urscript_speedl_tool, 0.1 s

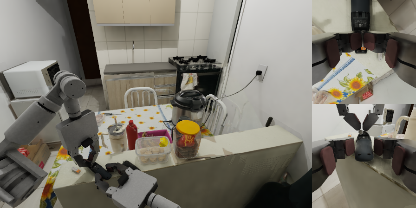R -262 646 481, -82 17 54, 55 4 83, 40. L -336 629 517, 0 100 1, -54 0 -84, 10. Base. Camera 666, 0 48 88, 100 0 0

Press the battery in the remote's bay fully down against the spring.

speedl(in_tool([0.000, 0.000, 0.000, 0.00, 0.00, 0.00]), a=5) # right
rq_move(156) # right
speedl(in_tool([-0.005, 0.009, 0.033, -0.03, 0.00, -0.01]), a=5) # left
rq_move(229) # left
set_base([0.000, 0.000, 0.00])
